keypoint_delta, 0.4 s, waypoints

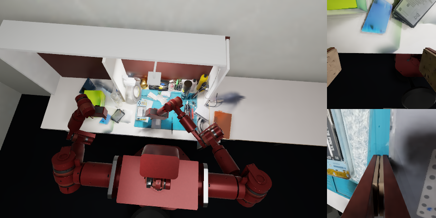R -79 1245 371, -41 91 4, 91 42 -6, 0. L -406 1090 328, -3 100 -3, 100 3 -8, 74. Camera 1263, 1 94 33, 100 -1 0

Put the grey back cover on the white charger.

R522499498503502500503502500 L500500500500500500500500500
